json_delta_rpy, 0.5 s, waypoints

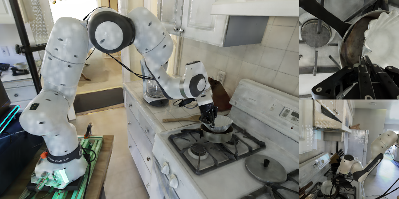R 668 171 103, 40 -12 -91, 75 61 25, 5. Camera 327 -501 617, 2 88 -48, 100 -1 2

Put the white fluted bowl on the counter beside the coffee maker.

{"arm": {"position": {"x": -9.5, "y": 8.4, "z": 37.8}, "rotation": {"roll": -0.2, "pitch": 1.1, "yaw": 0.3}, "grip": 0.00}}
